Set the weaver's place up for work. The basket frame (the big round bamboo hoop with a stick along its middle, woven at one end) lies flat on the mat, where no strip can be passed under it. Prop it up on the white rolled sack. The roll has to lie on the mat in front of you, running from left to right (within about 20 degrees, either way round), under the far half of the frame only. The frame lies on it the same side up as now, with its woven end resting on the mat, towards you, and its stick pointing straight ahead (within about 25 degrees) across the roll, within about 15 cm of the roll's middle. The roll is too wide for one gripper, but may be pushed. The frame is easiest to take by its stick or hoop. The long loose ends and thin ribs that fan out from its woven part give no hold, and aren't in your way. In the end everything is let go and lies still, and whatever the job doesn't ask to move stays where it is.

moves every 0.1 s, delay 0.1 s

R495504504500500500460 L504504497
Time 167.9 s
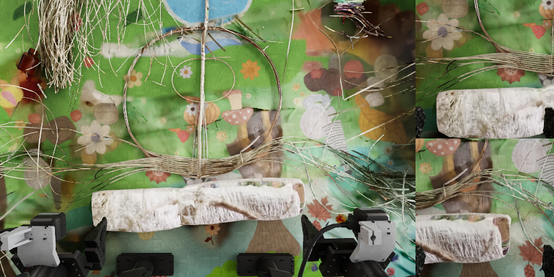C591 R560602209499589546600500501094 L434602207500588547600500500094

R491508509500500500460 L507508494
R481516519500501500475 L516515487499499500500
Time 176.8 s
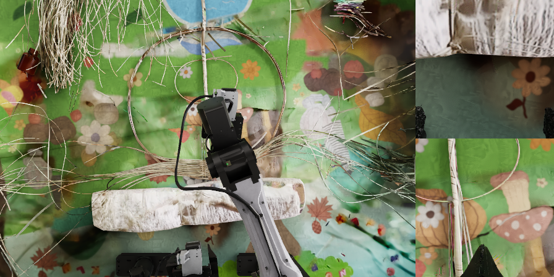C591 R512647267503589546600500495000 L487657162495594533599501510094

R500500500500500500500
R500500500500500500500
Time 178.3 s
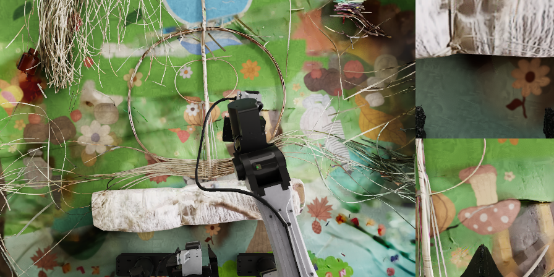C591 R522646264503590543600499494000 L487657162496594533599501510094

R500495502
R500495502
R495500502501500500540
R490505502501500501540
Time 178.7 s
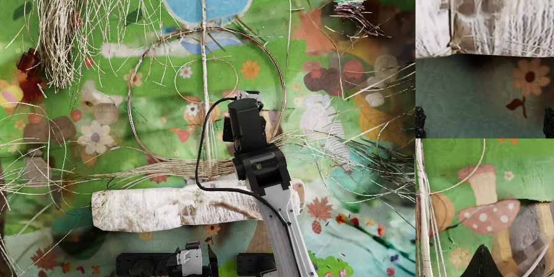C591 R522646264503590543600499494007 L487657162496594533599501510094

R479516503500500501535
R471527504499501501511
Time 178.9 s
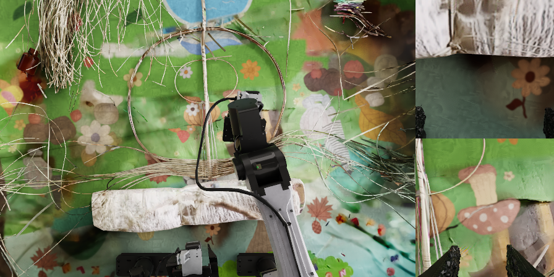C591 R522646265503590543600499493041 L487657162496594533599501510094

R458540505498500500506
R451555505496500499500
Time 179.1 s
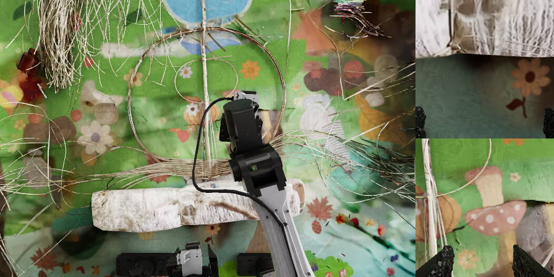C591 R518646265502589545600501494049 L487657162496594533599501510094

R457562506495501498500
R465557507496502498500
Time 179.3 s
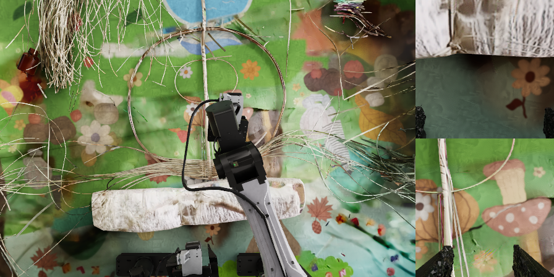C591 R510654264501591542600501495049 L487657162496594533599501510094

R478543509
R485533511
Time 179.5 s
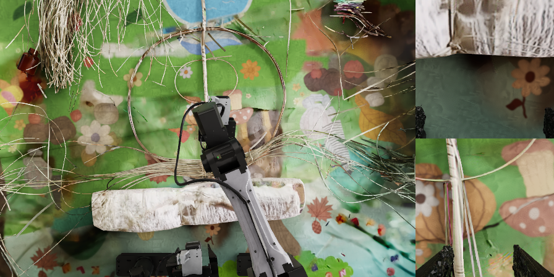C591 R505663263502592538600500496049 L487657162496594533599501510094

R490530510
R493535507
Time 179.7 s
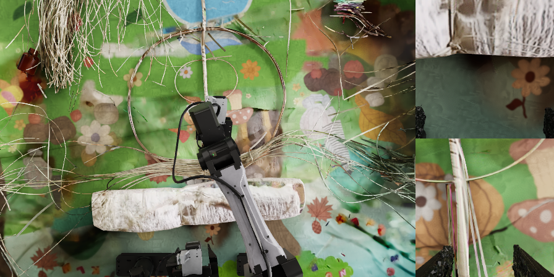C591 R504665265502592540600501494049 L487657162496594533599501510094

R495541503
R496544500497500497500
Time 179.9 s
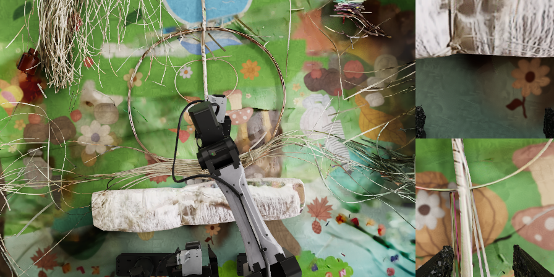C591 R503667266501591542600502494049 L487657162496594533599501510094

R496537500497500497500
R496529499498500498500
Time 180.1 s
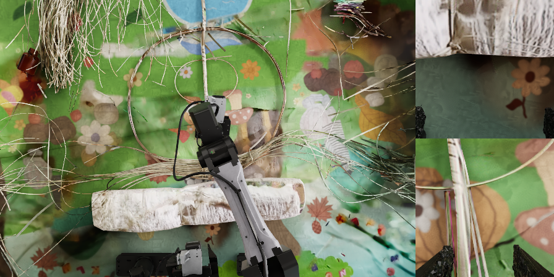C591 R503670266501591541600502493049 L487657162496594533599501510094

R497523498
R497522498498500498500
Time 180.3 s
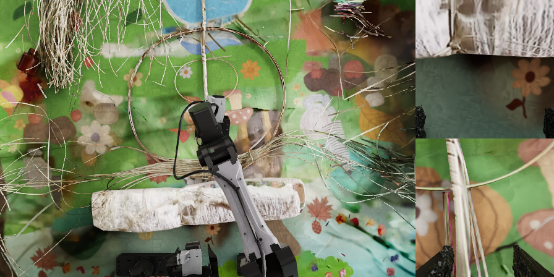C591 R503672266501591542600502493049 L487657162496594533599501510094

R497520498498500498500
R497519498498500498500
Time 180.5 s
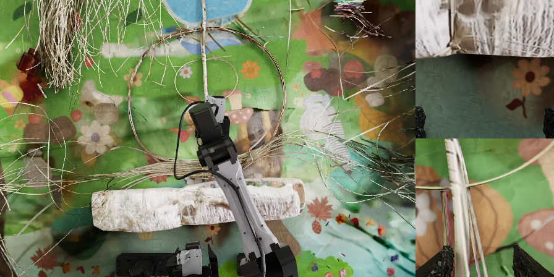C591 R503672266501591542600502493049 L487657162496594533599501510094

R497518497497500497500
R498515497498500498500
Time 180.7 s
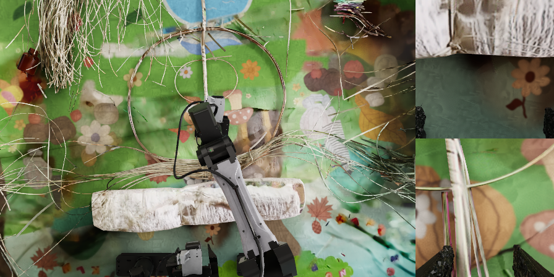C591 R502674266502591541600501493049 L487657162496594533599501510094

R500507498
hold
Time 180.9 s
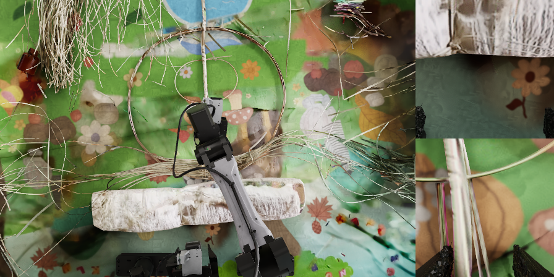C591 R502677266503592540600500494049 L487657162496594533599501510094

R502498501
R502498500
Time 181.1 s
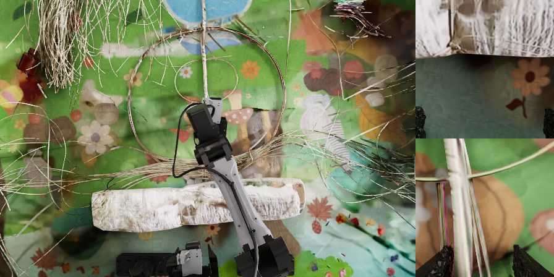C591 R502677266503592540600500494049 L487657162496594533599501510094

R501498500
R501498500
R501498500
R501498500
R501498500
R501498500
R501498500
R494495500500498500460
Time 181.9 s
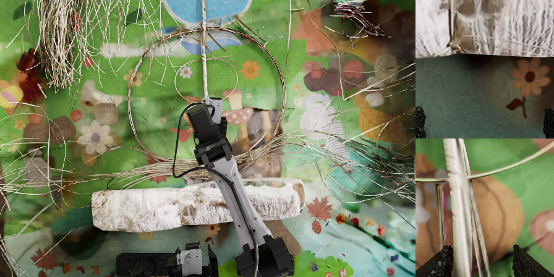C591 R502677266503592540600500493049 L487657162496594533599501510094

R487492500501497500460
R488493500501497500470
